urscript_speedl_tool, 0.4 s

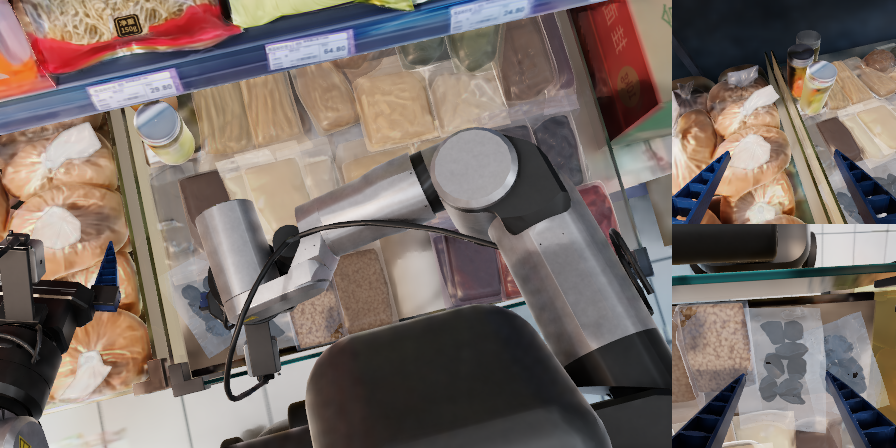R -112 1032 69, -4 99 -10, -98 -5 -20, 78. L -332 885 125, 3 57 82, 100 2 -5, 101. Camera 1099, 0 98 17, 100 0 0

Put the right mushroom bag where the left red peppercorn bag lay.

speedl(in_tool([0.000, 0.000, 0.016, 0.00, 0.00, 0.02]), a=5) # right
rq_move(89) # right
speedl(in_tool([0.000, 0.000, 0.000, 0.00, 0.00, 0.00]), a=5) # left
rq_move(0) # left
